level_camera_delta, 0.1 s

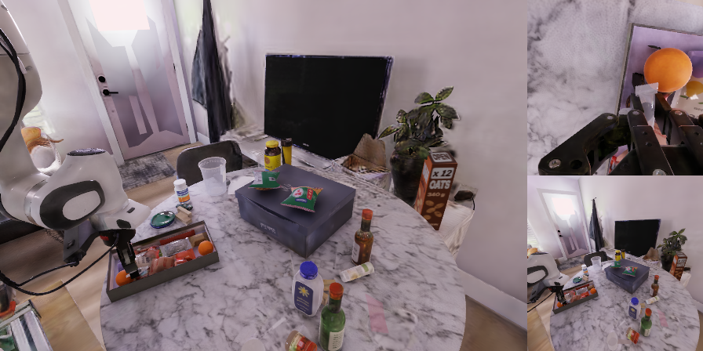R -383 531 488, -1 100 -3, -55 2 84, 18. Camera 588, -3 47 88, 100 6 0

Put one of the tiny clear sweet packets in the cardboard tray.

R502505517504500499486
